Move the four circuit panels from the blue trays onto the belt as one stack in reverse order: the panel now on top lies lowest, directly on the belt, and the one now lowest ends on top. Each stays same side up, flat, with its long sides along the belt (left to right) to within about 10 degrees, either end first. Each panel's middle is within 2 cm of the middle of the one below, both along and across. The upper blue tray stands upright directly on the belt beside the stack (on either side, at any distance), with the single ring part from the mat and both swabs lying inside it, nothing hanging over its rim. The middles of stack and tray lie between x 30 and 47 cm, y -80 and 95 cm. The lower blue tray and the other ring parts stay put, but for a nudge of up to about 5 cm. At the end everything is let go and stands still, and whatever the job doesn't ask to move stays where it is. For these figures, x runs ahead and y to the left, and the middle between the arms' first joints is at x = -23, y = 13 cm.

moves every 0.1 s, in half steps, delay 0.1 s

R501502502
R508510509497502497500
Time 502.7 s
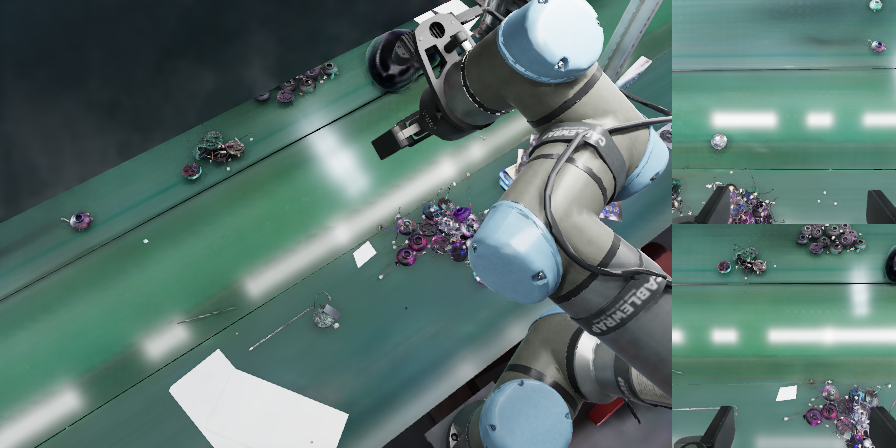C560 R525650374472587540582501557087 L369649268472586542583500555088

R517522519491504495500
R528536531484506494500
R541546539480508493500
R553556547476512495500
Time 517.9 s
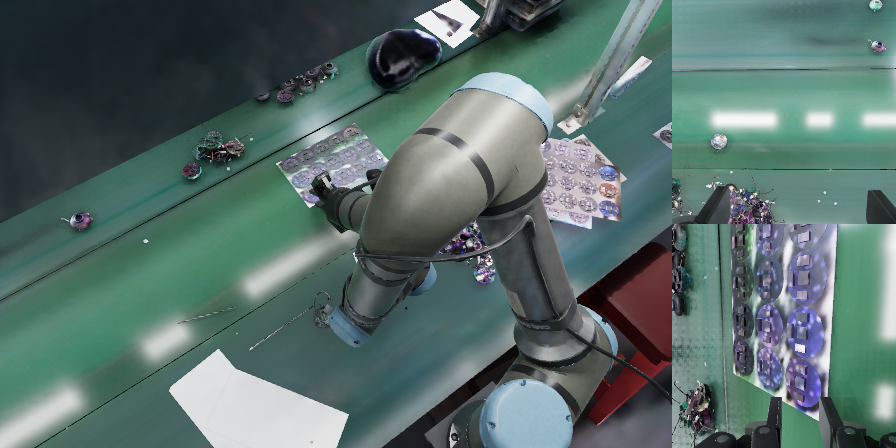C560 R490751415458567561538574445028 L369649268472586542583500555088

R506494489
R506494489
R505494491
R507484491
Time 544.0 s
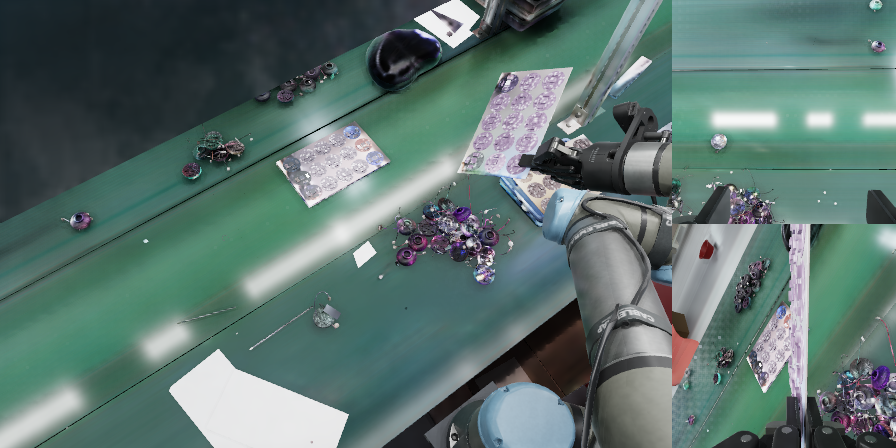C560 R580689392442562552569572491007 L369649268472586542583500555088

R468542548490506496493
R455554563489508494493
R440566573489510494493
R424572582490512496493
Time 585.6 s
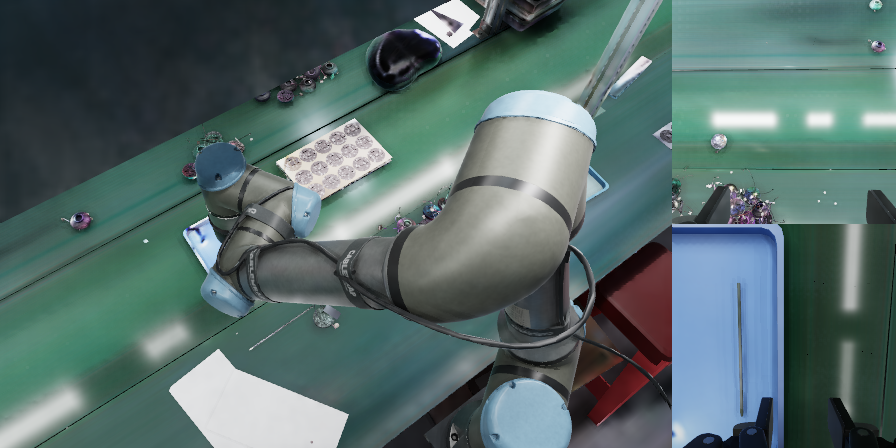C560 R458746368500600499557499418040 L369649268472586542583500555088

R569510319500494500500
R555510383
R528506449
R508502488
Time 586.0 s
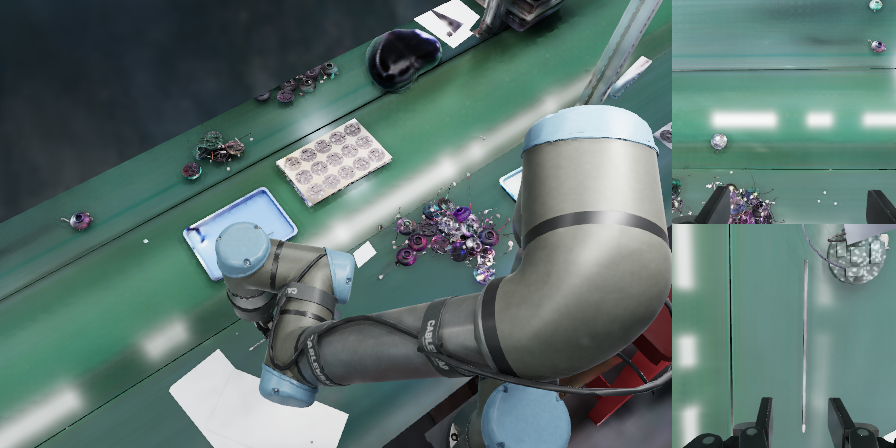C560 R468747338500600499559499420040 L369649268472586542583500555088

hold
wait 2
R513522510
R536560528
R548574536
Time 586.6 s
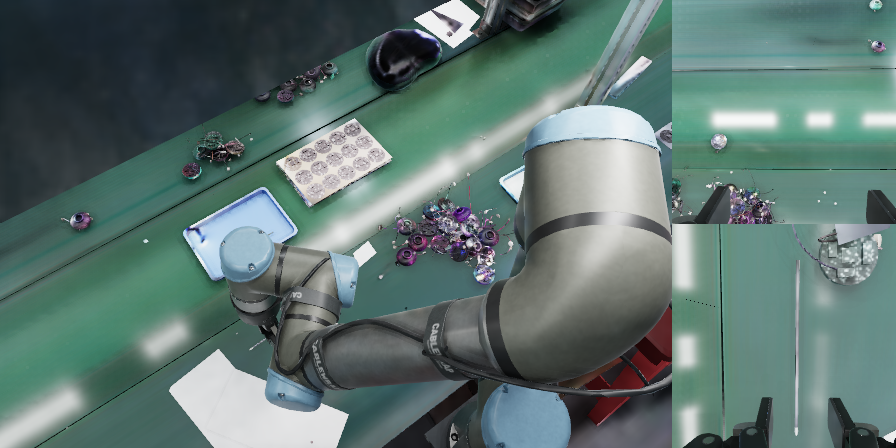C560 R470749339500600499559500420040 L369649268472586542583500555088

R534548523
R511514506
hold
hold
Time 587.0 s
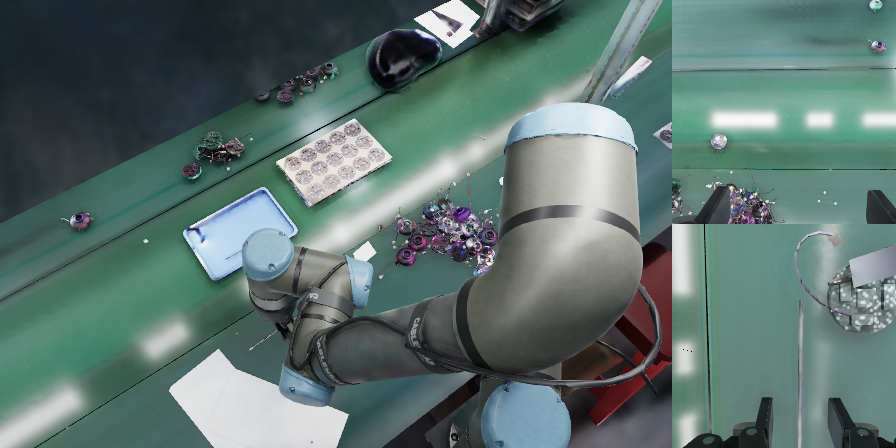C560 R475757342500600500559500420040 L369649268472586542583500555088

hold
R500500500500500500460
R500500500500500500460
R500500500500500500462
R500500500500500500477
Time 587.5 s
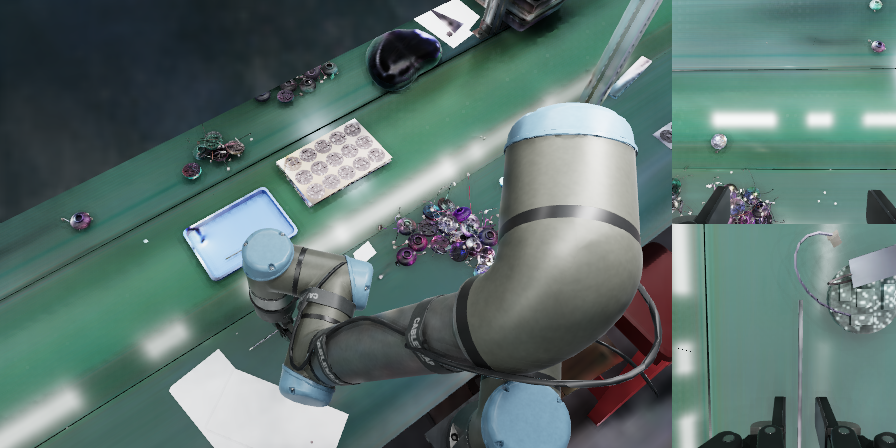C560 R475757342500600499559500420015 L369649268472586542583500555088

R500500500500500500493
hold
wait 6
R501488502
R499476503
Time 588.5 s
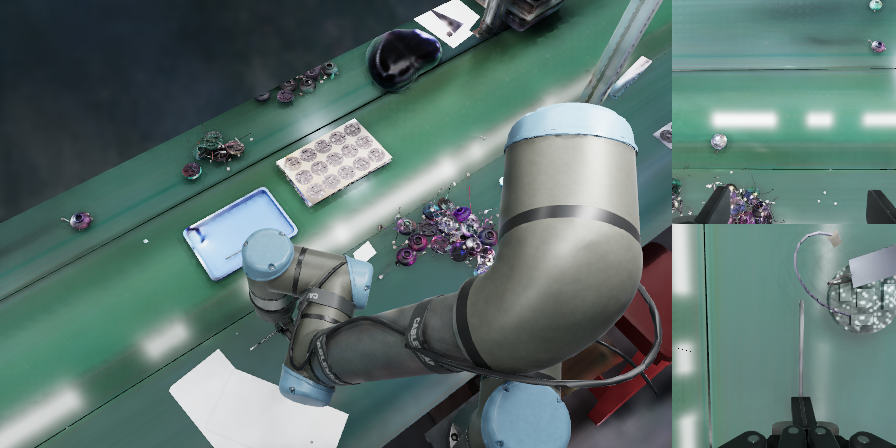C560 R475757342500600499559499420000 L369649268472586542583500555088

R497466503
R494476502
R492476508
R489476511
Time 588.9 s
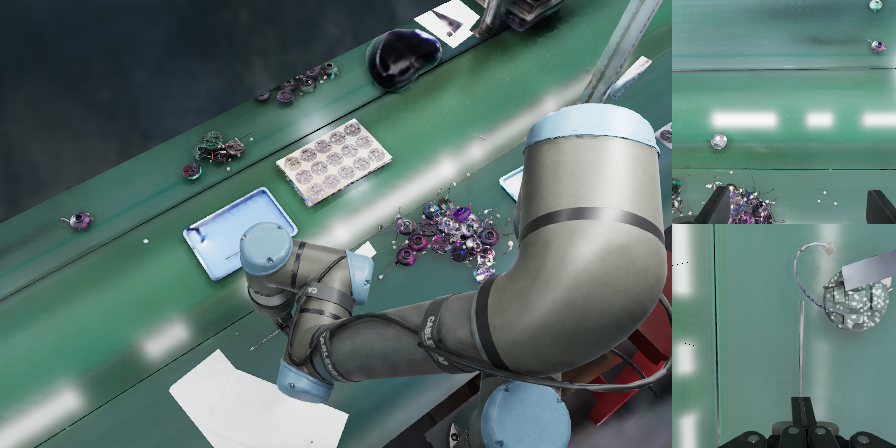C560 R475752343500600499559499420000 L369649268472586542583500555088

R489468515
R491478510
R494488507
R496496502
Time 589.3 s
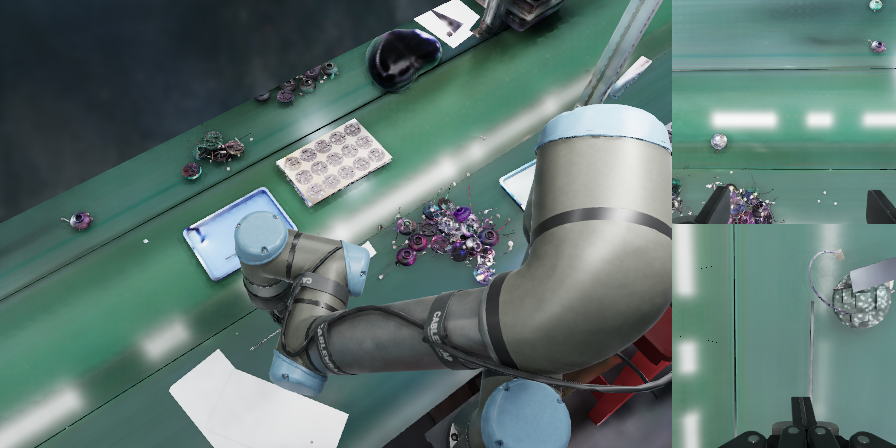C560 R473748345500600499559499420000 L369649268472586542583500555088

hold
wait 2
R498498501501500502540
R498498501500500500540
R500498500500502500538
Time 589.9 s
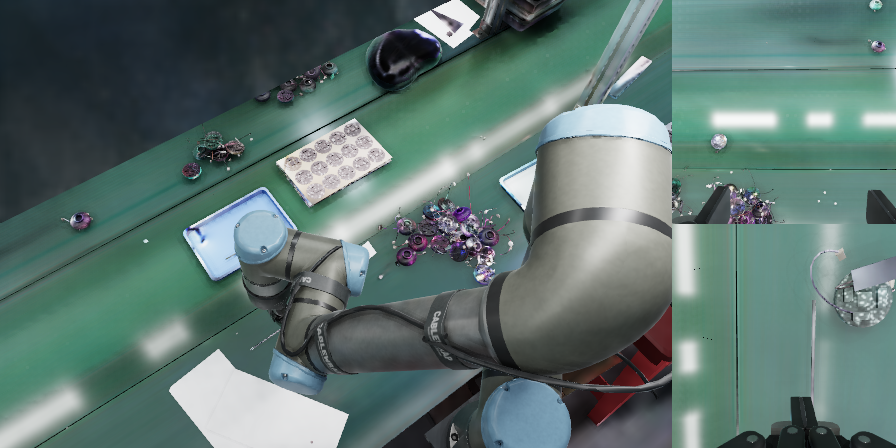C560 R473748345500600500559500420008 L369649268472586542583500555088

R500500500500502500526
R500502500500500500513
hold
hold
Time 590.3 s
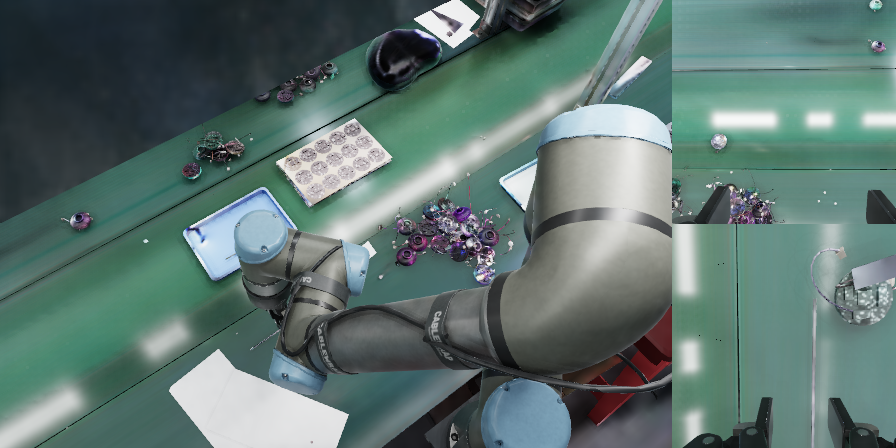C560 R473748345500600500559500419040 L369649268472586542583500555088

hold
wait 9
R504520494
R513554486
R520568481
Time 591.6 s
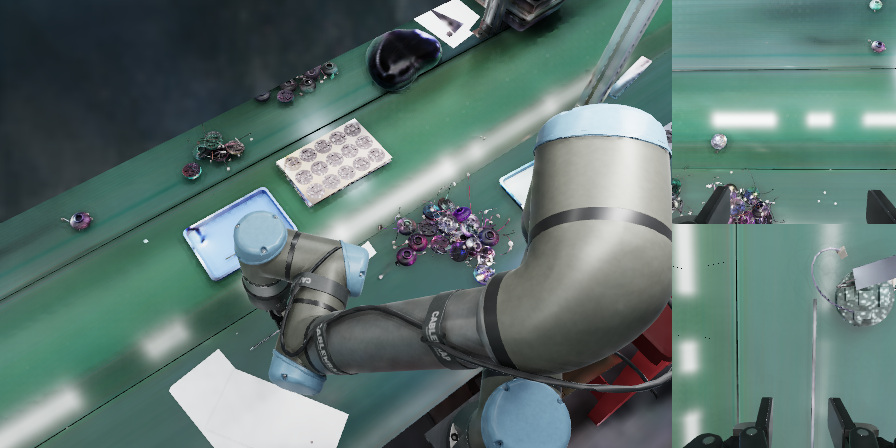C560 R473750344500600499559500419040 L369649268472586542583500555088

R514544487
R505514496
hold
hold
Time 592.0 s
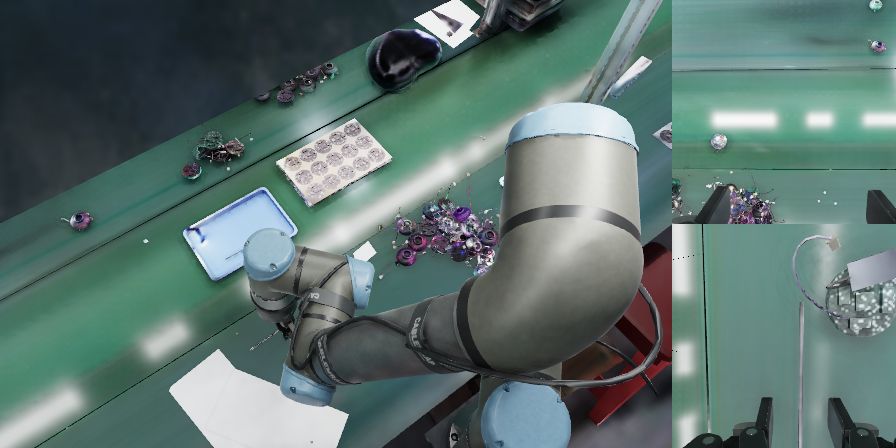C560 R475757342500600499559500419040 L369649268472586542583500555088

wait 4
R502502499500500500460
R500502500500500500460
R500502500500500500461
R500500500500500500477
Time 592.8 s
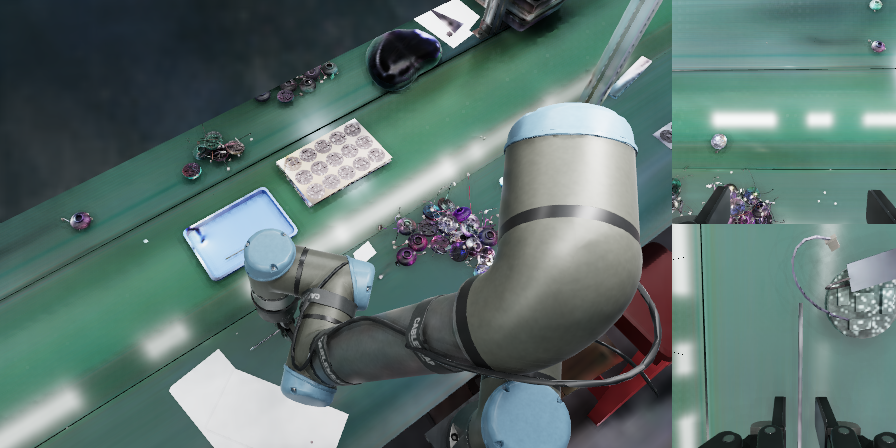C560 R475757342500600499559500419015 L369649268472586542583500555088

R500500500500500500493
hold
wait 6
R500488500
R498476501
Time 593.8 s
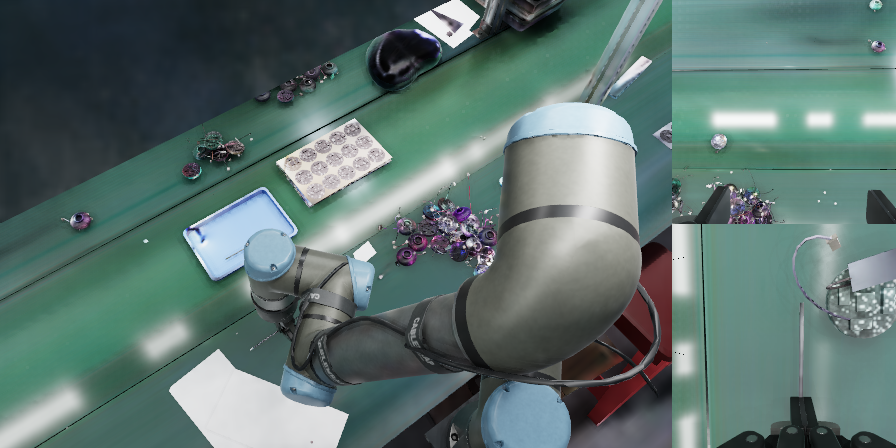C560 R475757342500600500559500419002 L369649268472586542583500555088

R497466503
R497476503
R494476507
R493476509
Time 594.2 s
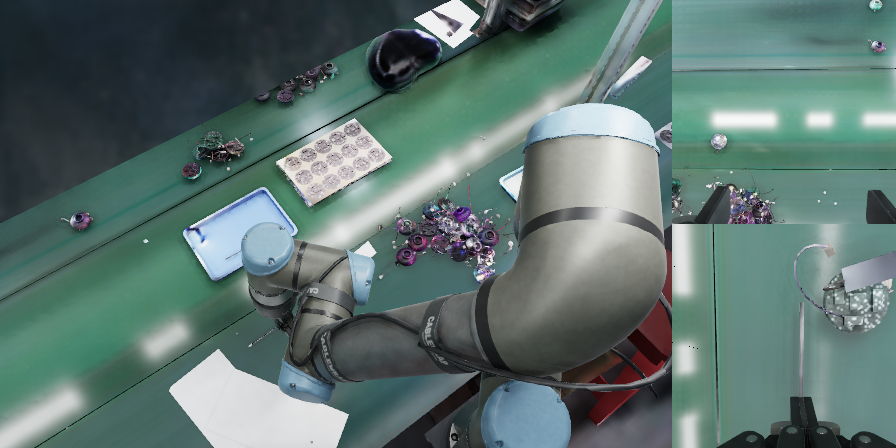C560 R475753343500600500559500419002 L369649268472586542583500555088

R489470515
R494480511
R496488506
hold
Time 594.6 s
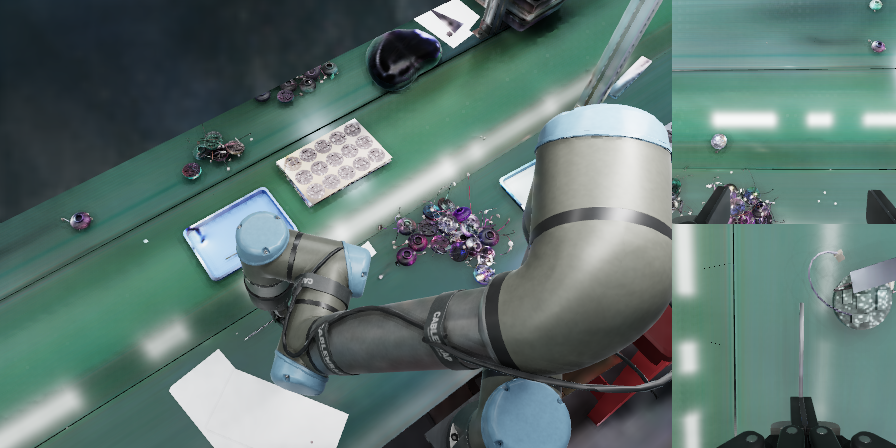C560 R474749345500600500559500419002 L369649268472586542583500555088

hold
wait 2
R489498511
R464494539
R434490580500502500498
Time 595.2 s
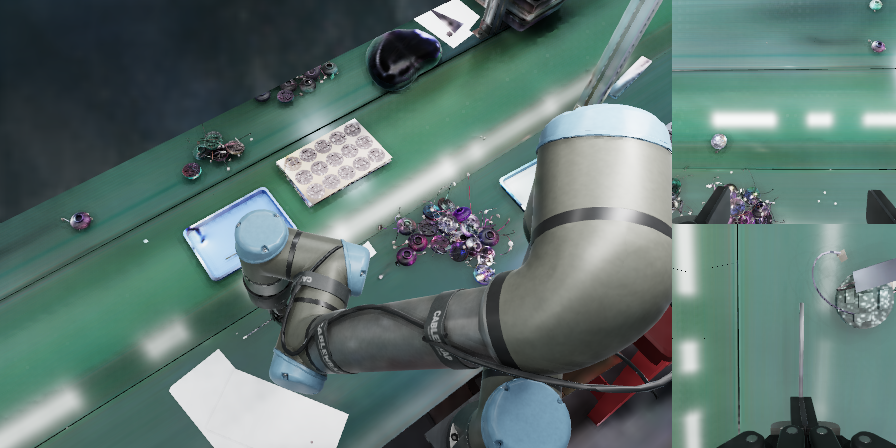C560 R472748346500600500559500420002 L369649268472586542583500555088

R410490621
R401494655500504500498
R407502676
R426510683
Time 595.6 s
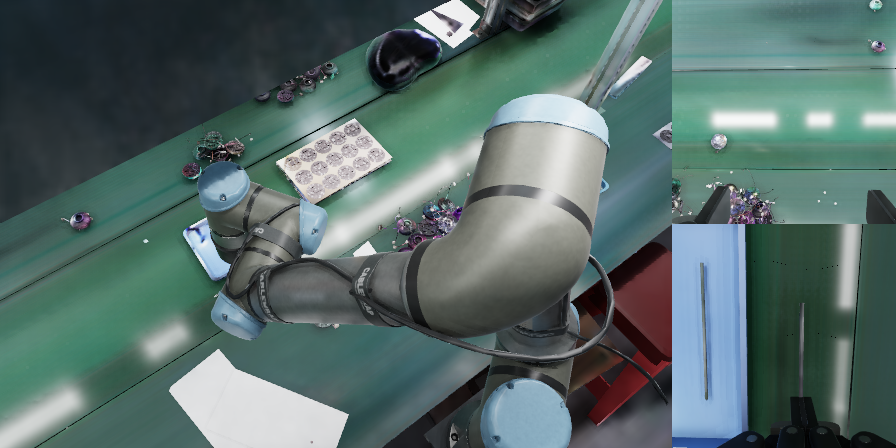C560 R456746369499600500558500419002 L369649268472586542583500555088

R447516672499502498498
R468518644
R483514594
R496510541
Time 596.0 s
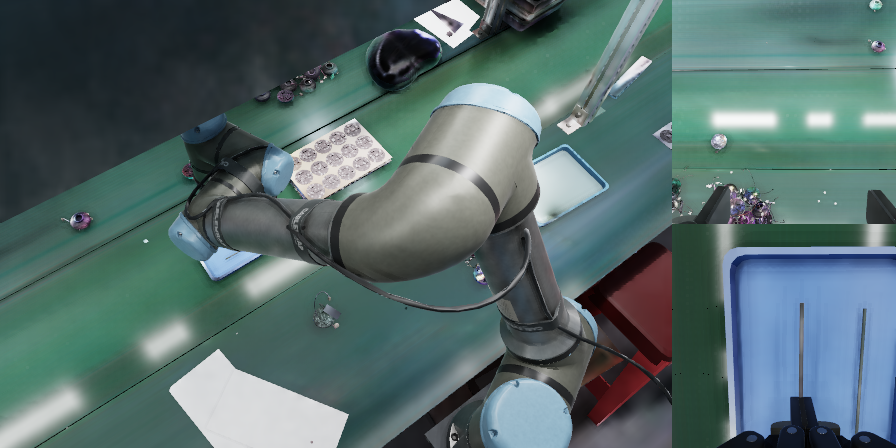C560 R446748399500600500557500418002 L369649268472586542583500555088

R499506509
R502504499
R502504499
R502504499
R502504499
hold
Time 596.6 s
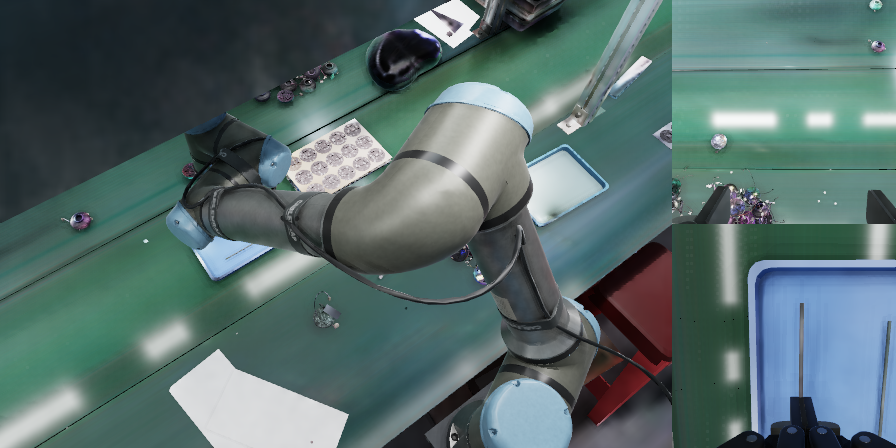C560 R446748402500600500557500418002 L369649268472586542583500555088

hold
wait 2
R499508498
R499518498
R499524498
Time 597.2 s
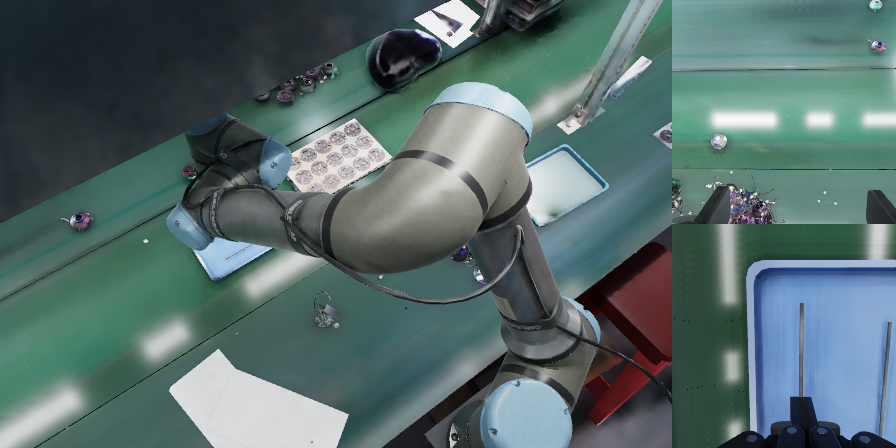C560 R446749402500600499557500418002 L369649268472586542583500555088

R498524501
R498522501
R497522499
R499514498
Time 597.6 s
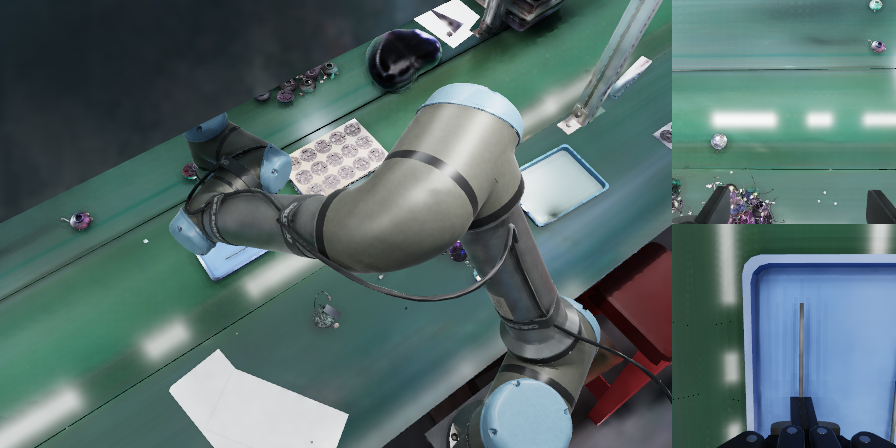C560 R446754402500600499557500418002 L369649268472586542583500555088

R499508498500500500514
R499502498500500500512
R499500498500500500512
hold
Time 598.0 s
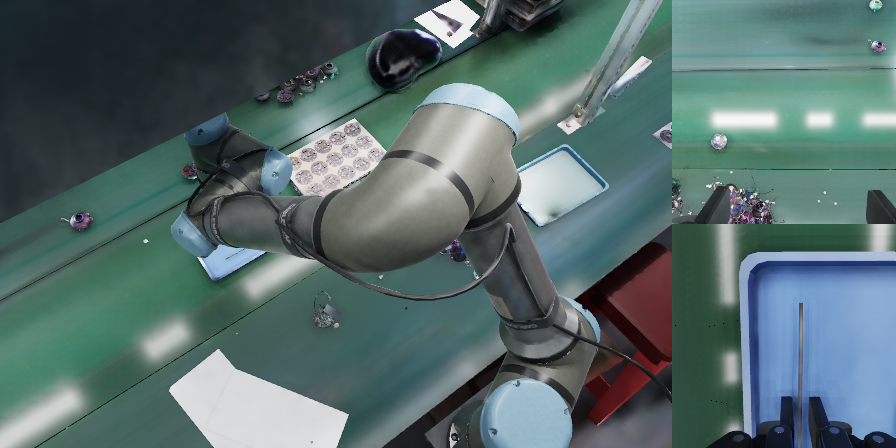C560 R446755402500600499557500418014 L369649268472586542583500555088

hold
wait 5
R500488500
R500476500
R499466503
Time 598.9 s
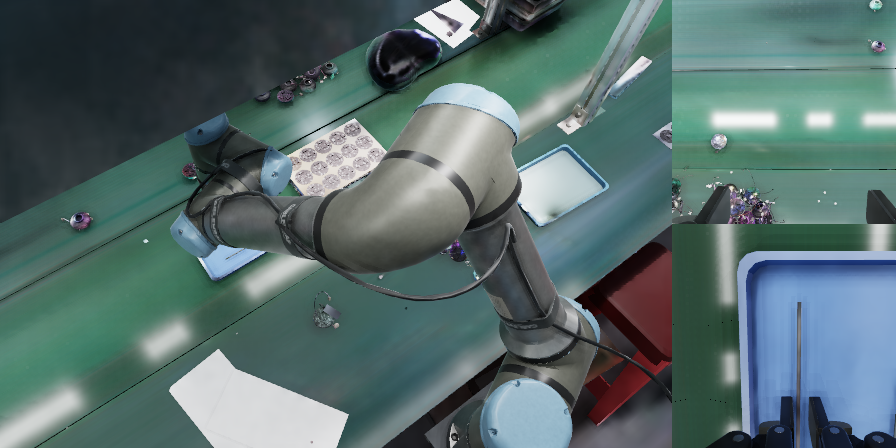C560 R446754401500600499557499418014 L369649268472586542583500555088

R497468503
R497468503501500502540
R498466501501500502540
R499472503500500500540
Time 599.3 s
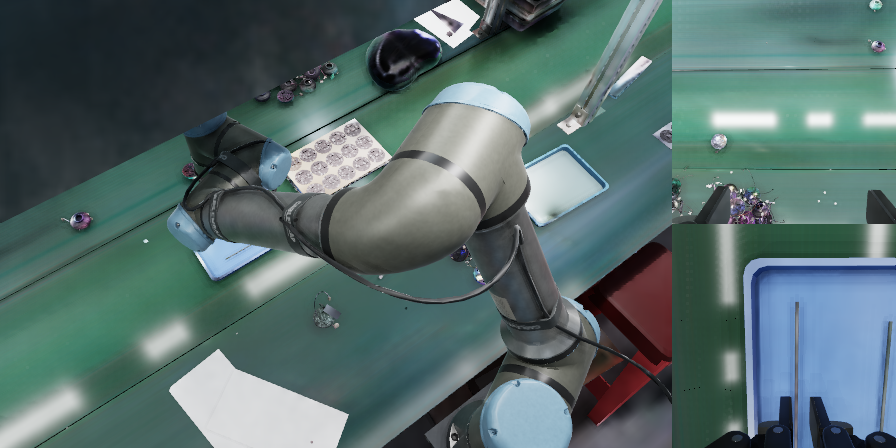C560 R446749401500600499557499418021 L369649268472586542583500555088

R499484503500500500540
R499494503500500500540
R499498503502500499532
R501498502500500500520
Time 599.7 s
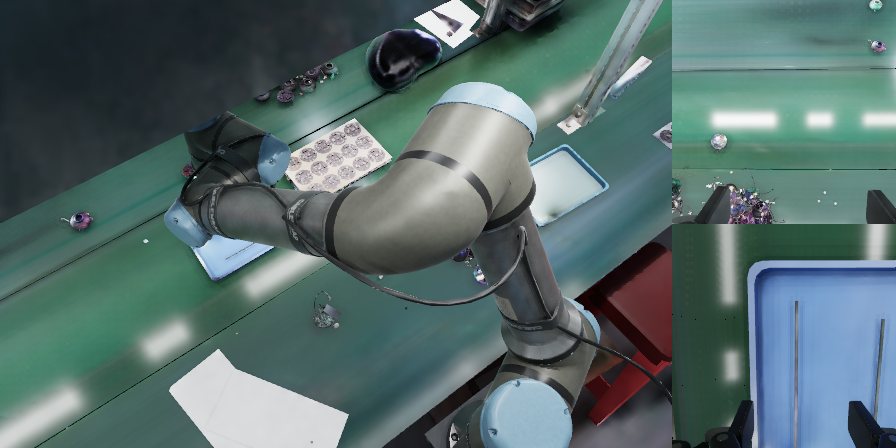C560 R446746401500600499557499418071 L369649268472586542583500555088

R499498503500500500508
hold
hold
hold
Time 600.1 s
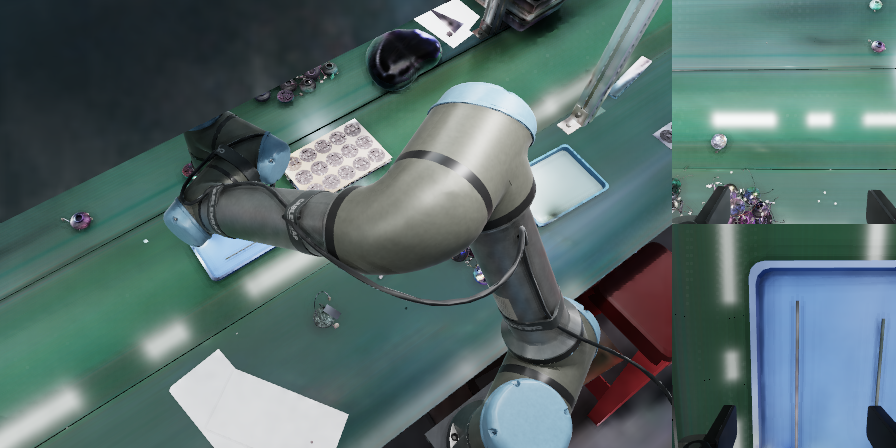C560 R446746402500600499557499418085 L369649268472586542583500555088

hold
R505498491
R516490467
R537480432
R556472400
R576472377
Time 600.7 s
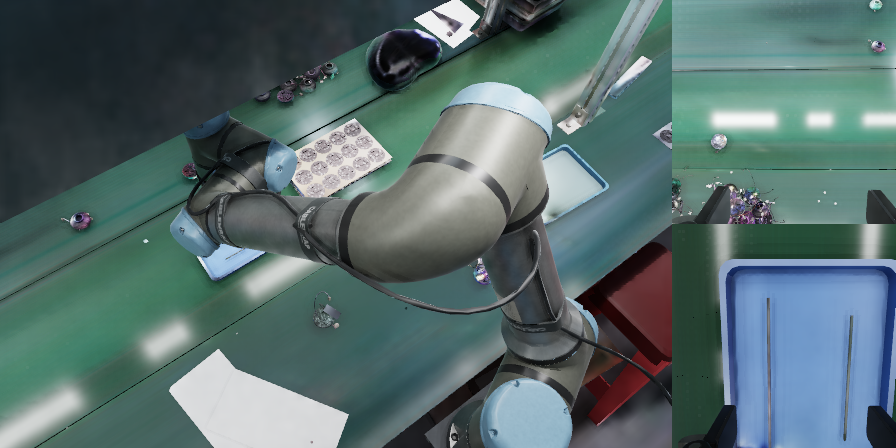C560 R450744394500600499557499418085 L369649268472586542583500555088

R594476363
R612484359
R624494363
R628504372
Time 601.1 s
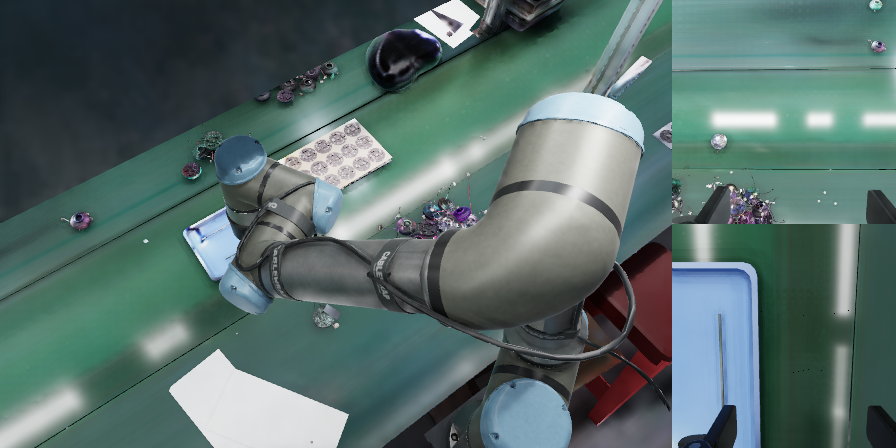C560 R468740369500600499557499418085 L369649268472586542583500555088

R623514390
R610520410
R587520433
R555514460
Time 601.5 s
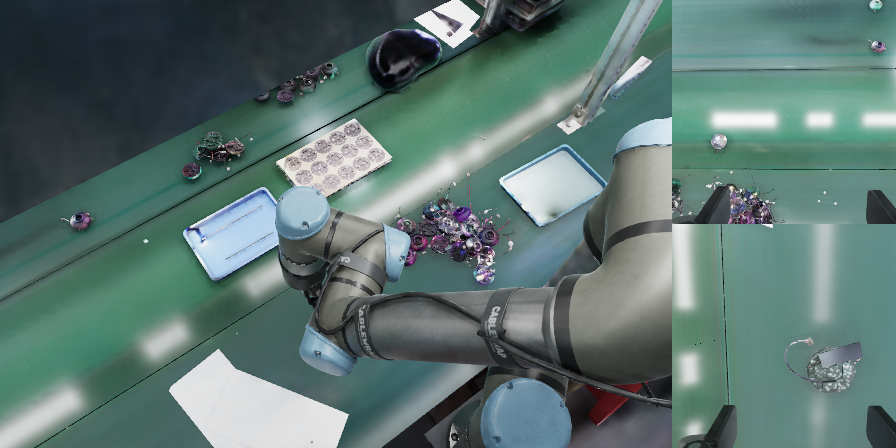C560 R490743350500600499557499418085 L369649268472586542583500555088

R523506484
R505502496
hold
hold
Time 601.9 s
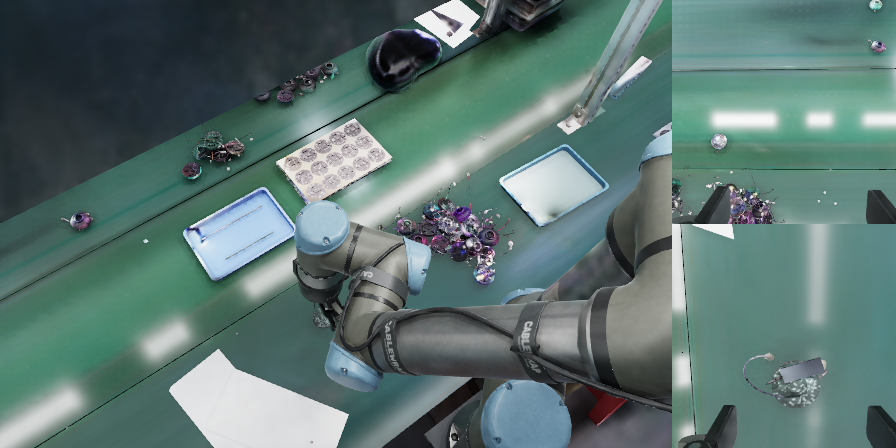C560 R495744346500600499557499418085 L369649268472586542583500555088

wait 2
R501524502
R502568504
R504586505
R505556502
R503518501
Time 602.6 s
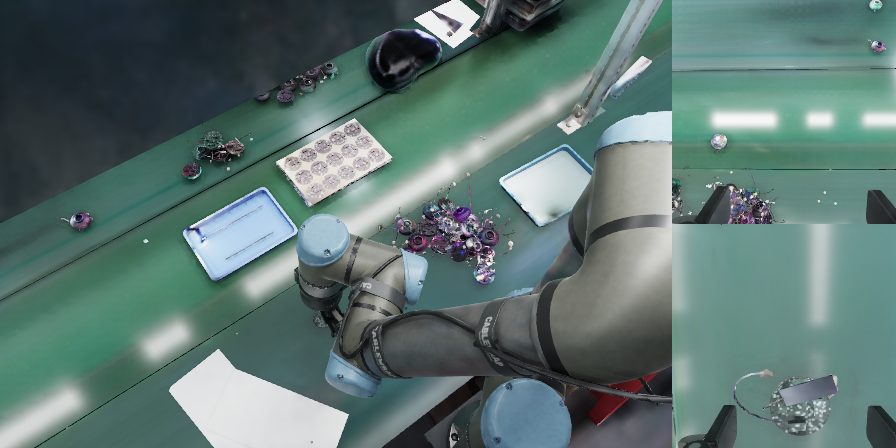C560 R495755346500600499557499418085 L369649268472586542583500555088

hold
hold
hold
R502500499500500500460
R502500499500500500460
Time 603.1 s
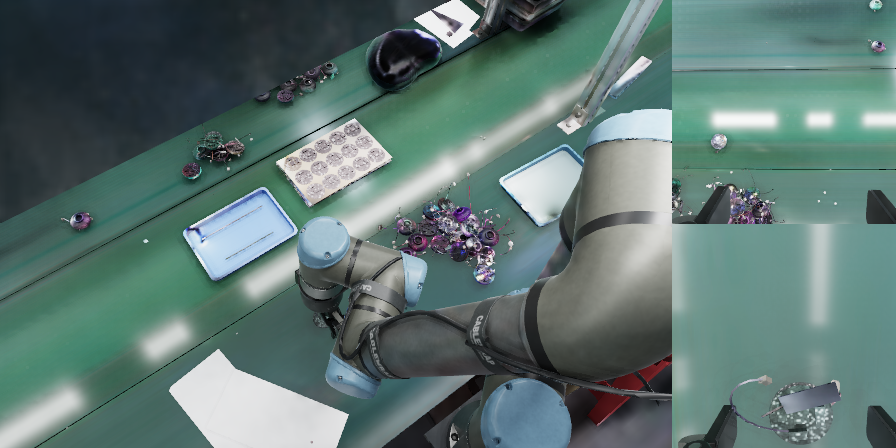C560 R495756346500600499557499418084 L369649268472586542583500555088

R500500500500500500460
R498500501500500500460
R498500501500500500460
R498500501501500502460
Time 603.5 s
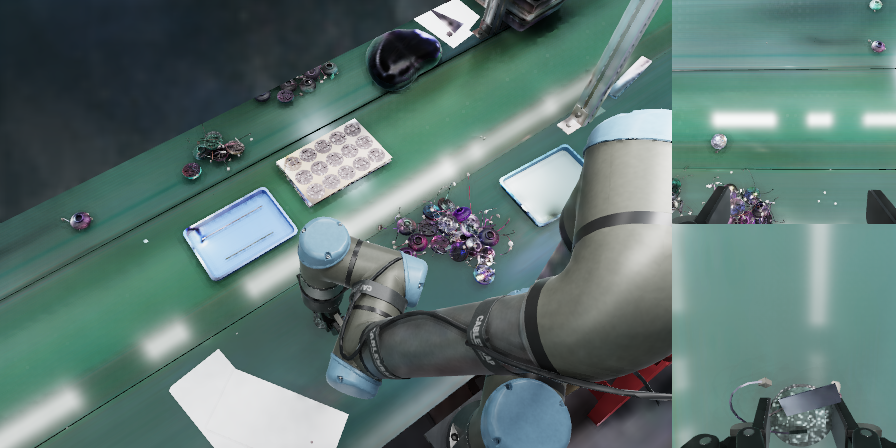C560 R495756346500600499557499418043 L369649268472586542583500555088

R500500500500500500460
R502500499500500500460
R502500499500500500460
hold
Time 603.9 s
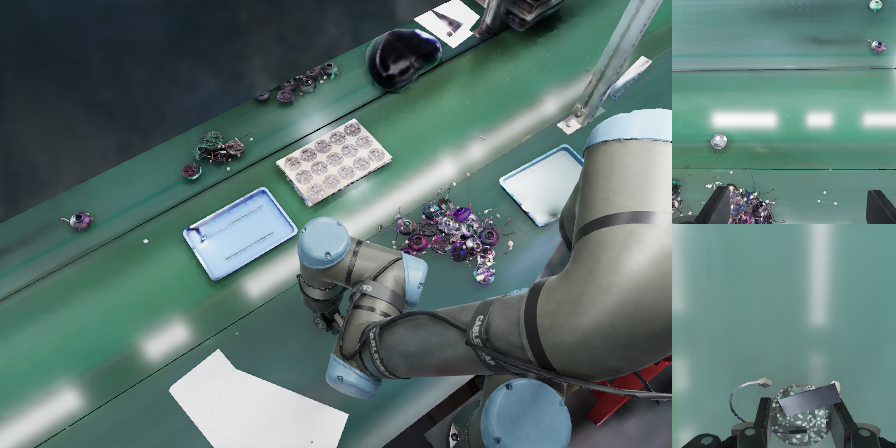C560 R495756346500600499557499418041 L369649268472586542583500555088

hold
hold
hold
R500486500
R500476500
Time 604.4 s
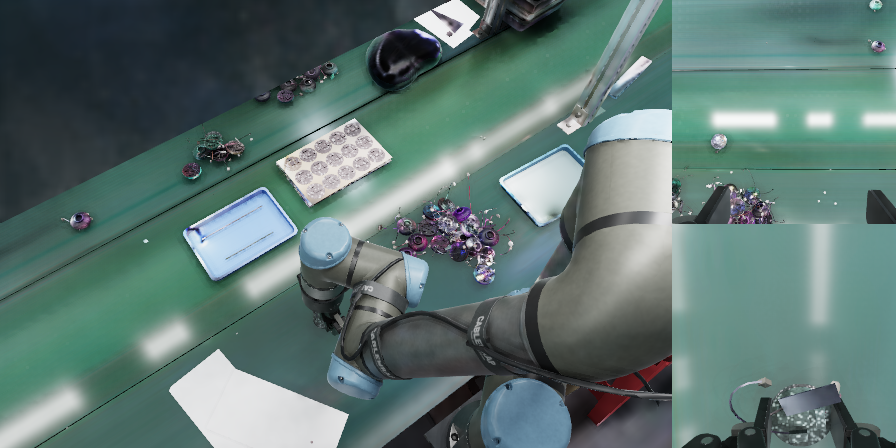C560 R495756346500600500557500418041 L369649268472586542583500555088

R498466501
R498478501
R498476501
R500474500
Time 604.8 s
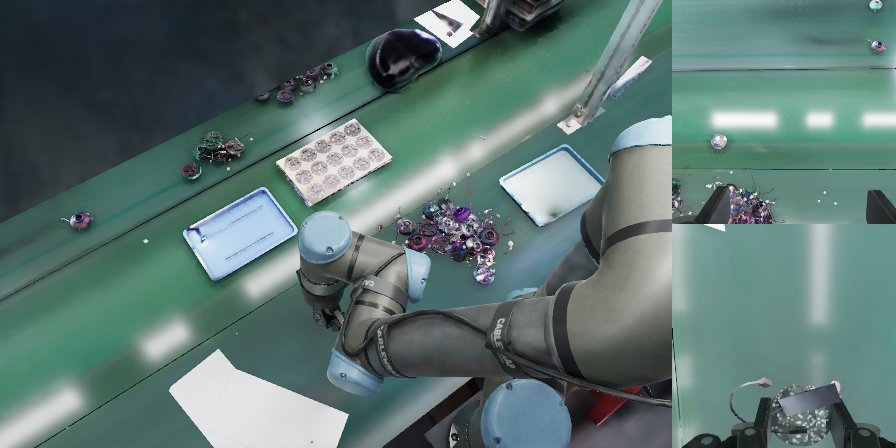C560 R495751346500600500557500418041 L369649268472586542583500555088

R498466501
R498476501
R498488501
hold
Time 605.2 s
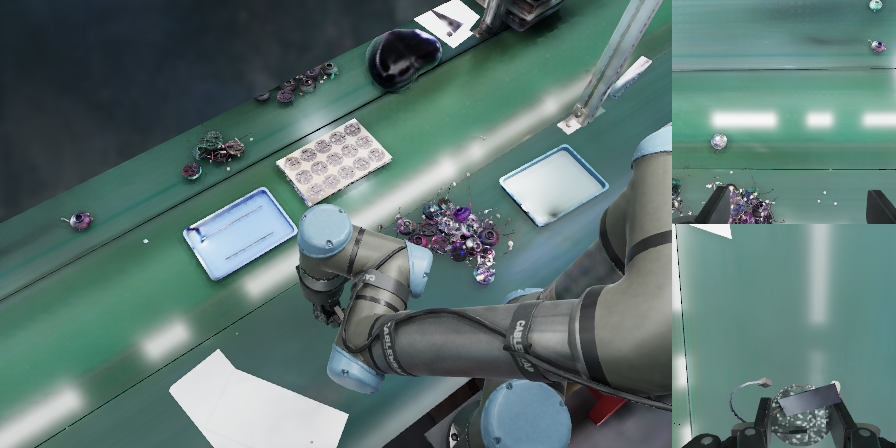C560 R495746346500600500557500418041 L369649268472586542583500555088

hold
hold
R492496506
R468492522
R436486549
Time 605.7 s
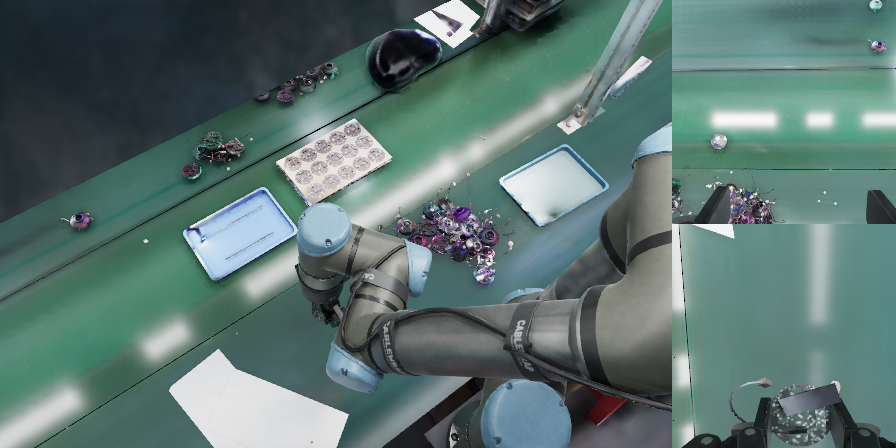C560 R494746347499600500557500418041 L369649268472586542583500555088

R406484575
R388486595
R378492612
R379502625
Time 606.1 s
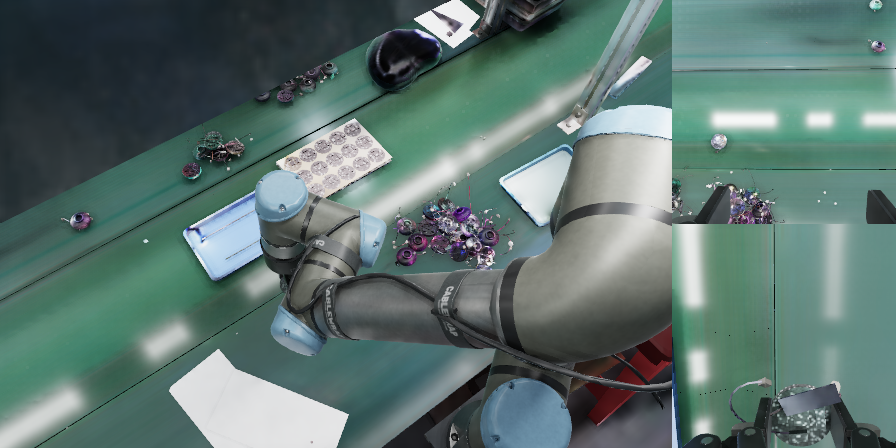C560 R477743361499600500557500418041 L369649268472586542583500555088

R388512630
R405520625
R423524611
R444522589
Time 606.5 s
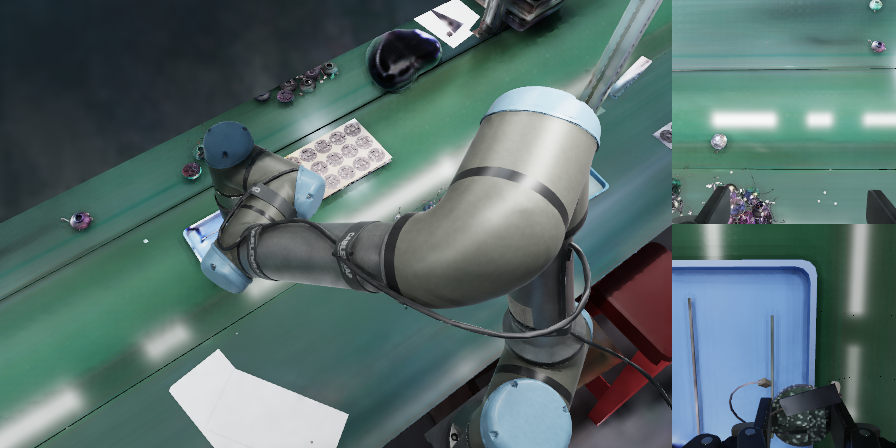C560 R457744385499600500557500418041 L369649268472586542583500555088

R467518555
R486510523
R498504505
R500502500
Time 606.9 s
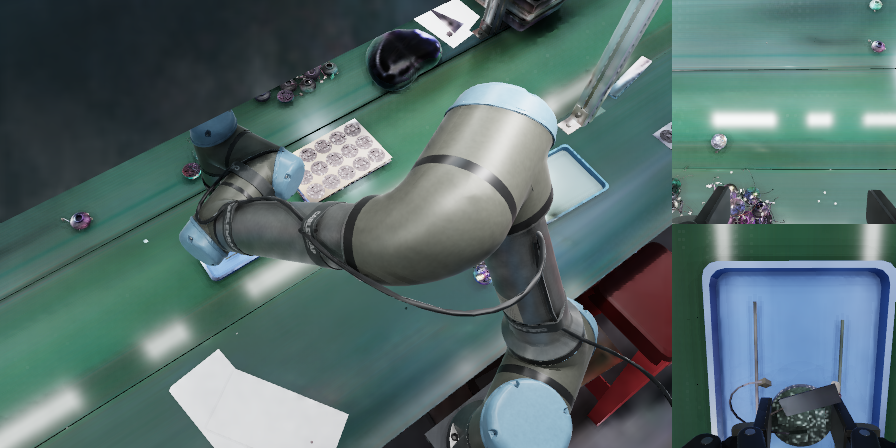C560 R451747395499600500557500418041 L369649268472586542583500555088

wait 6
R500510500
R500518500
R500526500
R502526499
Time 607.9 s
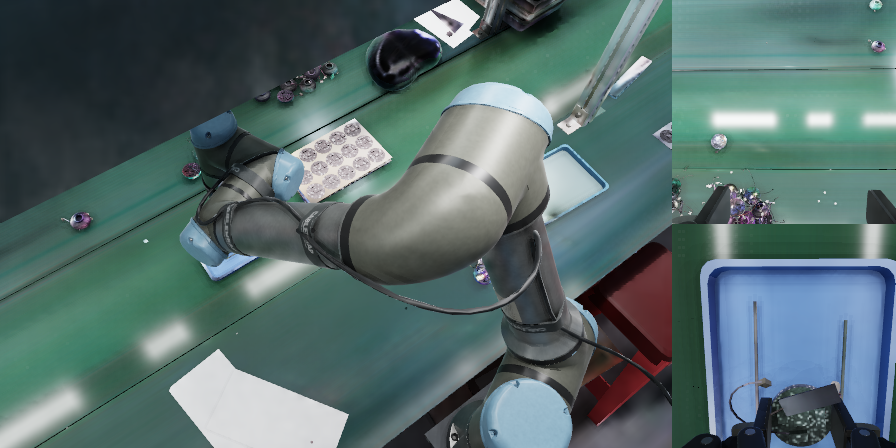C560 R450749395499600500557500418041 L369649268472586542583500555088

R502528499
R502526499
R502518499
R502508499500500500514
